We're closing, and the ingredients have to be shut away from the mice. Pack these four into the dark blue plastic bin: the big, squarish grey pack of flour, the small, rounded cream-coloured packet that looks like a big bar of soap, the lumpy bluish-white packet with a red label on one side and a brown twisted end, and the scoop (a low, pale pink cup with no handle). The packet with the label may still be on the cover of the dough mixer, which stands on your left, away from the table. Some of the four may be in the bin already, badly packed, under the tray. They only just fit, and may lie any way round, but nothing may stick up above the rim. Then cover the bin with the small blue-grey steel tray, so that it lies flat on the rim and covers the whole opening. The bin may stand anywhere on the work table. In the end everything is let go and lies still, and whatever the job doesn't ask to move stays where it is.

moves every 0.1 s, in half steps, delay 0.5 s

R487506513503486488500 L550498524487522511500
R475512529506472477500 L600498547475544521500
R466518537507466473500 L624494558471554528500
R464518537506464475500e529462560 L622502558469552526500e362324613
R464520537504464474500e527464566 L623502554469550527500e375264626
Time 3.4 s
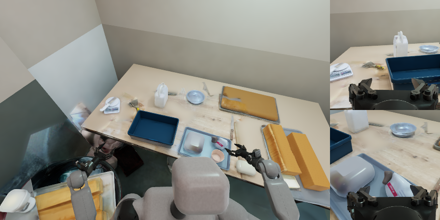C550 R625753376469556577593499537090e647710229 L403748371539526588592498460089e407758234

R467524535503466472500 L617512551470548530500
R462522538502464474500 L614514546472546530500
R462520540500462475500 L614524550469544536500e580170716
R463518543497462477500 L639528554469544536500e618280730
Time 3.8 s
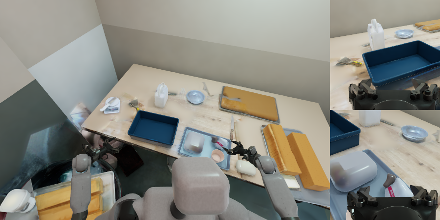C550 R619755382463557573581481556090e650707236 L426746382560549564573501431089e389733250

R461516544497462479500 L657526548474542531500e630380706
R459516544495462478500 L640526533482532524500
R459518544494462480500 L631520529487524521500
R458516546492460484500 L634524518490516518500
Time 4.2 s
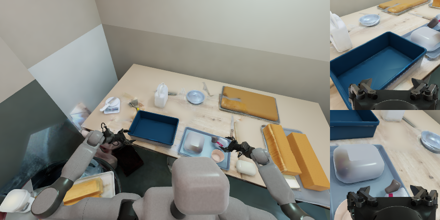C550 R613759388457564564559466573090e655703250 L448745391564569534548498413089e382681279

R461518544487460485500 L635526510494510517500
R460514546485460486500 L634532497497500514500
R460512548484462488500 L636534491499494512500
R462512548482462490500 L631542476500488510500
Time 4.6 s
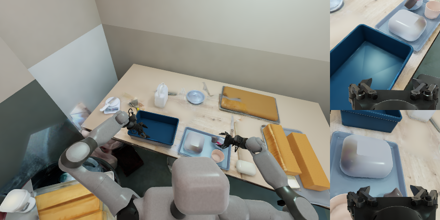C550 R606763395452573549532462587090e656702270 L478750398554584507526491404089e406655313

R460514546480462491500 L634546466502482507500
R461514544481464493500 L628550456503476505500e583492530
R462512540481466495500 L628552448503472503500e594490529
R467510533482472498500e416434611 L615550449505470503500
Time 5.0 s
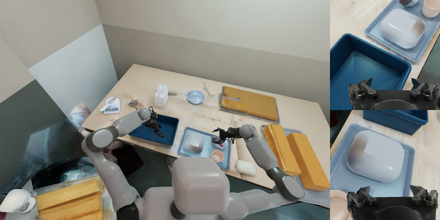C550 R600767401449581529506469595090e654702290 L502755400546589505526491404089e423652327

R476508533485476494500 L609550448506470501500
R493504527490482491500 L582538458504478501500
R499502522492486490500 L555526468500488500500
R505502512496492493500 L523510489500494500500e509520514
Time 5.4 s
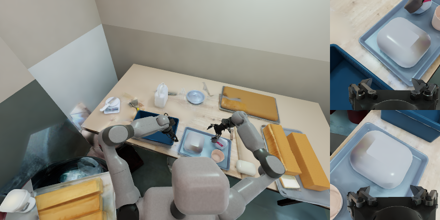C550 R593770408448586501476485596090e641697317 L531765394540590516546496411089e441652336

R513502507498498491500 L510504494e493518511
R505500503
hold
hold
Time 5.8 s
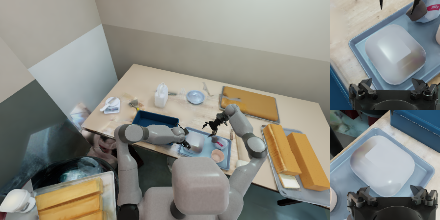C550 R587771412448584486463492592090e626685333 L548772386536590526560499420089e454654340

hold
hold
R495536497 L503538505
R489574493 L509576506500498500500
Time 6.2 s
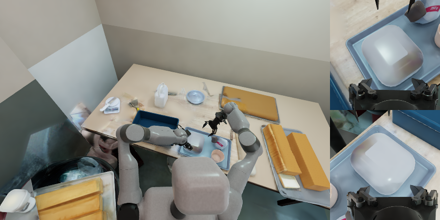C550 R589772413451586485462494592090e620680337 L549772385535590525561499420089e456657342

R490596483498496500500 L506596501
R492594484 L506586501e497586536
R495582488 L505574505e486590534
R496574491499500496500 L509570498
R498558493499500494500 L508554500
R494546490501498494500 L505544503e497552514
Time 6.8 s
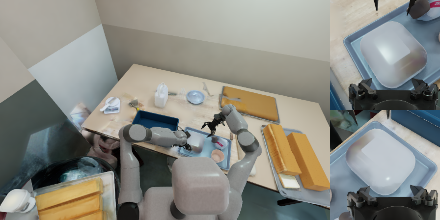C550 R587780413451586486462493592090e620683338 L551782386536590526561499421089e457662345

R492532490 L507528504e489548510
R491520486498500501500 L509516504
R489508487497500503500 L514504510
R485504486497500505500 L518502510
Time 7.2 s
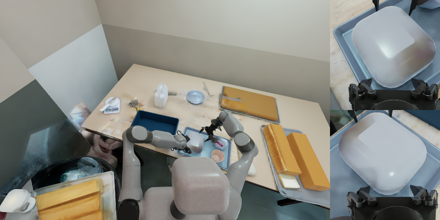C550 R586795412452587486461494592090e619689340 L552796387535590526561499421089e457676350

R479500483 L524500510e509524504
R470502478 L528498513e507526504
R468498478 L530492511
R466494478497496505500 L530488511
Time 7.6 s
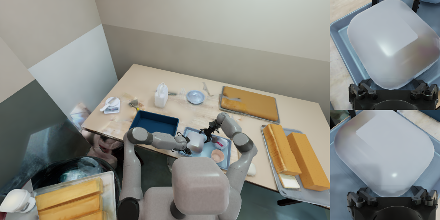C550 R585800411453587486461494592090e618689341 L553801388535590526562499421089e457684352

R466478479497496505500 L528470511503500495500
R463462481497494505500 L524452512504498493500
R456436485498494508500 L517422516506500493500
R450418494498496508500 L510398525506500493500
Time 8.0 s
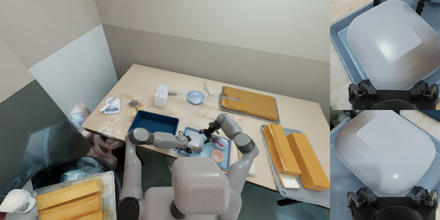C550 R584800410454588487463494593091e620688339 L554802390533591525561499421090e458687352

R440402500498496508500 L499380529506500493500
R434394503500494508500 L493374531506498493500
R431394504501494506500 L490374533508498494500
R434398503501494506500 L493378531508498492500
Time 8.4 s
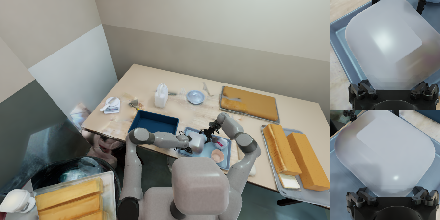C550 R584795408454588486463495593092e621684338 L554798389532592523561498421090e457684352

R441424498499494506500 L500402527508500492500e491422467
R450446494499494506500e479468503 L509424525506500491500e507428471
R459472492499494506500e481478504 L515450522508500494500
R465486492499494506500 L520466519508498494500
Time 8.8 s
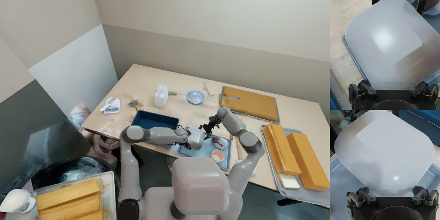C550 R579778410454588486463495593092e621678336 L550782391532592523561498421090e452674349

R466494488499494506500 L522474518506498493500
R468494488499496506500 L522474518506500493500
R468494488499496506500 L522474518506500493500
R468494488498494508500 L522474518508500494500
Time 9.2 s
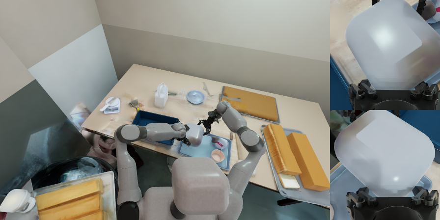C550 R575765411454588487463494593092e619672335 L545769392532592523561498421090e449663344

R468494488496494507500 L522474518506500493500
R468494488496496507500 L522472518506500493500
R467494490499496506500 L522472520508500494500
R465492492499496506500 L522474522508498494500
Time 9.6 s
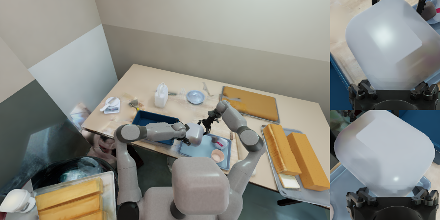C550 R575765411454588487463494593092e618671335 L545769392532592523561498421090e450662344

R465494490499496506500 L522474520508498494500
R468494488499494506500 L522474518506500493500
R468494488499494506500 L522472518506500491500
R468494488499494506500 L522472518506500491500
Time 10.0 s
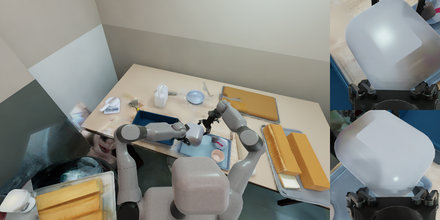C550 R575766411454587486463495593092e618671335 L546769392532592523561498421090e450662344

R468494488499494506500 L522474518506500493500
R468494488499496506500 L522474518506500493500
R468494488499496506500 L522474518506498493500
R468494488497494505500 L522474518506498493500
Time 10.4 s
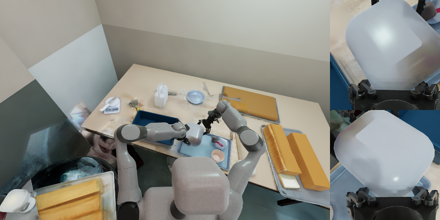C550 R575765411454588487463494593092e618671335 L546769392532592523561499421090e450662344

R468494488497494505500 L522474518506500493500
R467494490499496506500 L522472520508500494500
R467494490498496508500 L522472520508500494500
R468494488498496508500 L522474518506500493500
R468494486498496508500 L522474518506500491500
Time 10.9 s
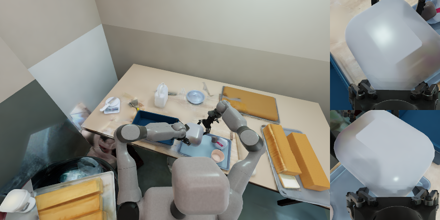C550 R574765411454588487463494593092e618671335 L545769392532592523561498421090e450662344

R468494488499496506500 L522474518506500491500
R468494488499494506500 L522474518506498493500
R470494489497494505500 L522474518506498493500
R470496489497494505500 L522474518506500493500
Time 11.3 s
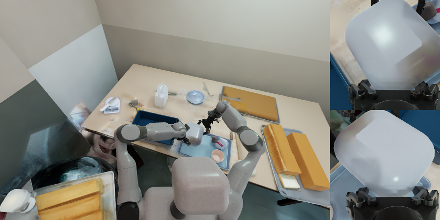C550 R574765411454588487463494593092e618671335 L546769392532592523561499421090e450662344

R467494490499496506500 L522472520508500494500
R467494490499496506500 L522472520508498494500
R468494488499496506500 L522474518506498493500
R470494487499496506500 L522474518506500491500
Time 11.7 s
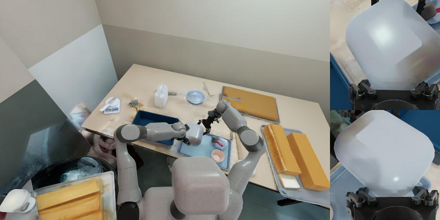C550 R574765411454588487463494593092e618671335 L545769392532592523561498421090e450662344

R470494489499496506500 L522474518506500491500
R470496489496494507500 L522474518506500491500
R470496487497494505500 L525474516506500493500
R468496488499496506500 L522474518506498493500
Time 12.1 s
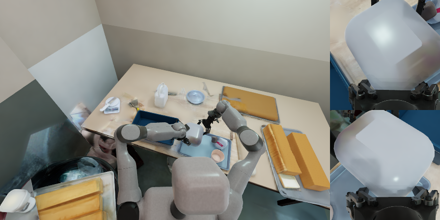C550 R574765411454588487463494593092e618671335 L545769392532592523562499421090e450662344

R468496488499496506500 L522474520506498493500
R468496488499496506500 L522474518506500493500
R470496489497496505500 L522474518506500493500
R470494489497494505500 L522474518506500493500
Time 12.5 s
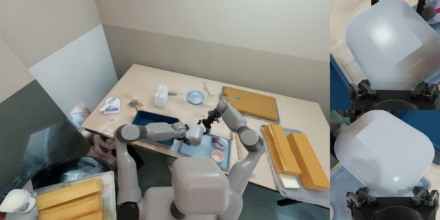C550 R574765411453587487463494593092e618671335 L546769392532592523561498421090e450662344

R424492500499506506500 L474470539506510491500
R380488512499518506500 L424468560506522493500
R348484517500522508500 L393472567504524493500e431476469
R351484514500522508500 L398474564504526493500e455466467
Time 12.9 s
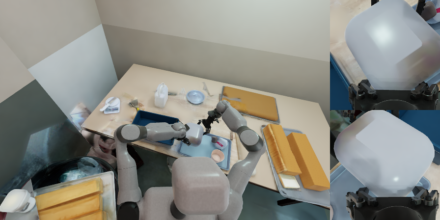C550 R574765411454588487463494593092e618671335 L545769392532592523561499421090e449662343

R348482515500522508500 L396474566505528495500
R348484517501520506500 L398476564503528495500
R346484517501520506500 L399478560501528494500
R346486517501522506500 L402480559501528494500e482506496
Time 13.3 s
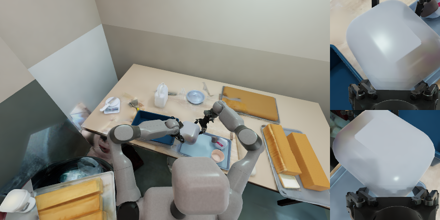C550 R562766415453588493477495597092e614669337 L530768400536591519550498413090e439662341

R346486517501522506500 L402484557501528494500e489518504
R344486518501522506500 L402486557501530494500
R344486518502520507500 L405490555499528494500
R347488521503520505500 L409492552499526494500
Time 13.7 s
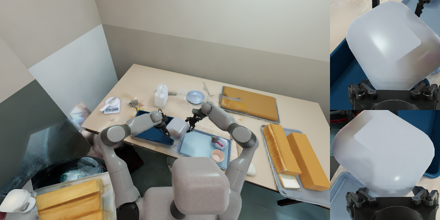C550 R539765421452587503497495600092e606666340 L505767412539591512532499405090e431660337

R361500520502512507500 L423506545501520494500
R373512523502506507500 L435518538501514496500
R402534514502502507500 L464542522499510496500
R424548509502498507500 L484556515499506496500
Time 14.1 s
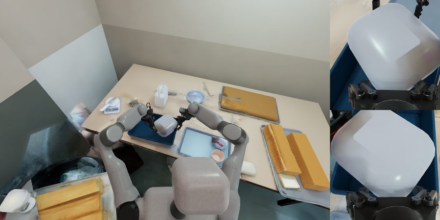C550 R515767426453588513517495598092e594667346 L481766424541591504512499401090e428666339

R451562501501498506500 L510570502499504496500
R463568499501498506500 L521576499
R470568497501498506500 L528576496499504496500
R472566495501496506500 L530572495499504496500
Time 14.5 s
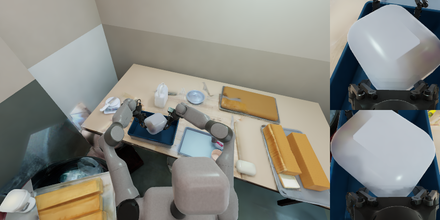C550 R498771430455588517526494597092e583671350 L464770431542591501503499400090e428676343

R474548498501496506500 L530558497499504496500
R474534498501498506500 L528544496499504496500
R482516500502498507500 L520526501501504496500
R487506501502498507500 L512516501501504496500
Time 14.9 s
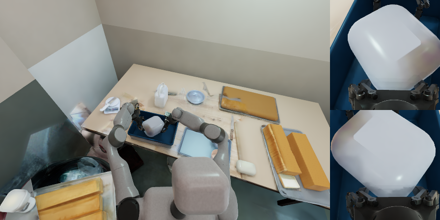C550 R494786431455588518526494596092e578680354 L460786433542591501503499400090e429686346

R504494501 L500502502501504496500
R518492500 L489494502
R521490505e532502497 L480468506
R520494503e528504496 L470454503
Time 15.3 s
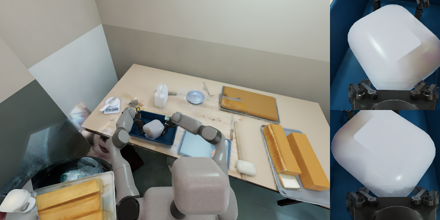C550 R494799431454587517526495596092e577687355 L460799432542591500503498400090e431695347

R503500488500512500500 L471424499501500496500
R491504479500522500500 L477406494
R470500464500530502500 L479392483502500490500
R467500459500536502500 L480384471502500484500e435440456
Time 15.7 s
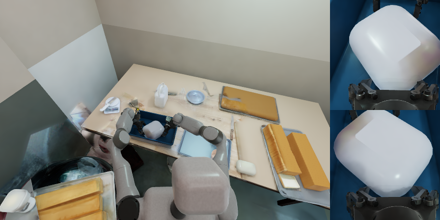C550 R495798430452586517525495597092e579688355 L458799432543590499501498400090e431696347

R455496456501536506500 L477384459501500480500e430448448
R446496460500538508500e494498501 L483386459501502478500
R441494472504536511500e477496503 L491416467502502484500
R438492485508530510500 L494444480500500490500
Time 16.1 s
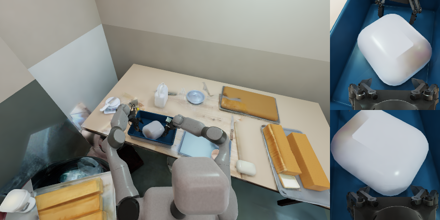C550 R496799429455586524536493593091e583688354 L452783431545589500501499400090e425689344

R438492500509528513500 L503474486
R439490512513526515500 L503490497
R445492524515524514500 L503498497
R450494527515522514500 L503498497
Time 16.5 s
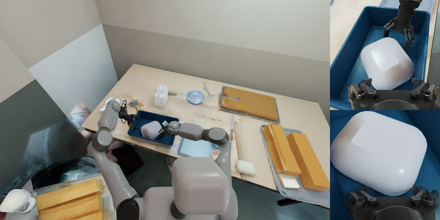C550 R489798424462585537563494578091e585690354 L447762424556583501501500400090e414679335

R455494532515518514500 L502500499
R461494536516516512500e481554502 L502498499
R472494530512512509500e487552501
R479498520508508508500
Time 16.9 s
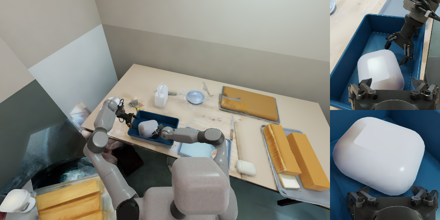C550 R479797427465577554579494561091e579695356 L447757422559581501502500400090e411676332

R489498510505504505500 Le508492502
R495498505 Le508492502
R497496503
R498496501
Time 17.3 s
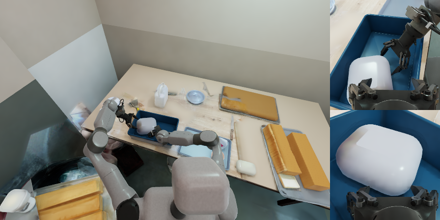C550 R473796433466569564586494551091e575701356 L447757422559581500501499400090e411676332

R498496501
R498496501
R498496501
hold
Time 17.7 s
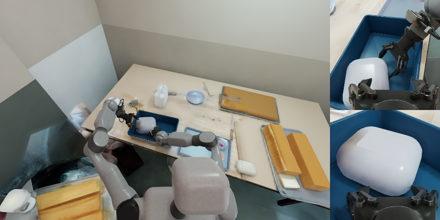C550 R471796434466567567587495549091e574705356 L447756422559581500501499400090e412675332

hold
hold
R508474483
R519452465
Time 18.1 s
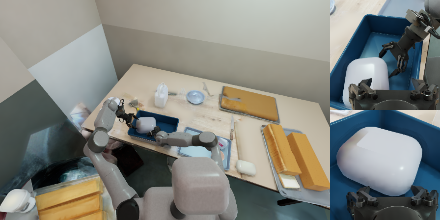C550 R471796434466566567587495549091e574705356 L447757422559581500501499400090e412675332

R528430451
R537424447
R537410447e564466489
R537406447e563468486
R540408446
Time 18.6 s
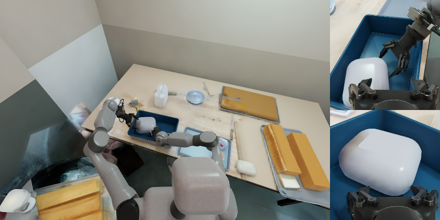C550 R471793432466566567587495549091e576703356 L447756422559581500501499400090e412675332

R544412447500500498500
R568434455512496493500
R589458462521494489500
R625494468527494484500
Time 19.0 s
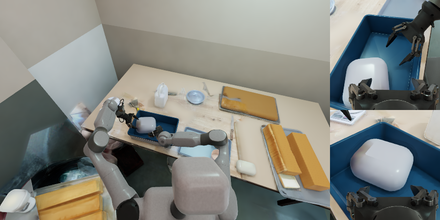C550 R477773421466566567587495549091e588694354 L447756422559581500501499400090e412675332

R644510475531494481500
R656524474528498476500
R657526472525500471500
R653522473520500468500e592510434
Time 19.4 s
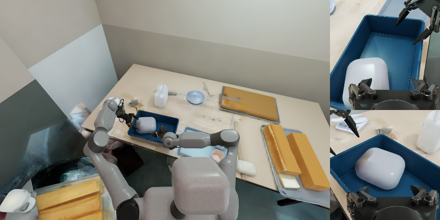C550 R488758412466560572586488550091e602687349 L447756422559581500501499400090e412675332

R654524473516502467500e589512427
R656522476508506465500
R656526474501508463500
R652514477496506464500
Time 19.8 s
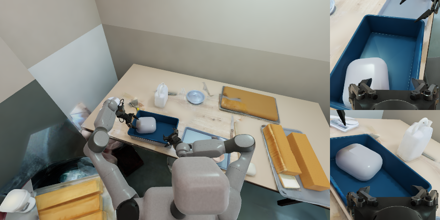C550 R515757408471546584580463548091e620686338 L447756422559581500501499400090e412675332

R652516475488506462500
R654512477482508465500e556466396
R651508479475508467500e529424406
R653502481468504470500
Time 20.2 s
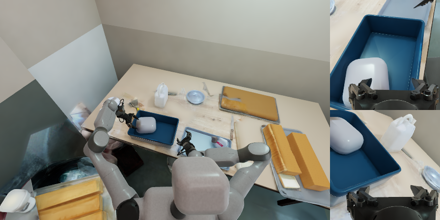C550 R543760404483544588568440543091e635685324 L447756422559581500501499400090e412675332

R656494486464502469500
R663488490461500472500e454358427
R665488490456498477500
R659488491455498483500
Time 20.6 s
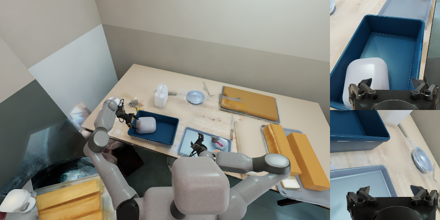C550 R567765399495556583554432550091e644679308 L447756422559581500501499400090e412675332

R650492491456498487500e428414501
R617496493467500490500e440442519
R590496495478500491500
R543502494488500497500
